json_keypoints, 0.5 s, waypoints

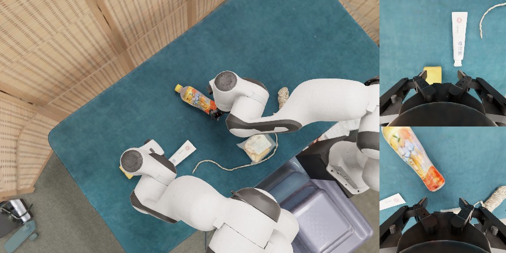R 420 65 103, -18 -2 -98, -16 -99 5, 85. L 433 443 89, -1 -1 -100, -99 -14 1, 85. Camera 318 311 1444, 10 -7 -99, -55 -83 0
{"right": {"points": [442.3, 68.0, 220.5, 428.6, 116.9, 99.7, 412.0, 13.4, 105.4]}, "left": {"points": [433.7, 443.7, 208.5, 380.6, 435.4, 89.0, 484.5, 450.5, 88.0]}}

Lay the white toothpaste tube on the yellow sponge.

{"right": {"points": [545.1, 121.3, 222.8, 497.7, 159.8, 107.0, 528.1, 59.3, 108.7]}, "left": {"points": [389.3, 366.7, 193.8, 336.7, 358.6, 74.1, 440.5, 373.9, 73.4]}}
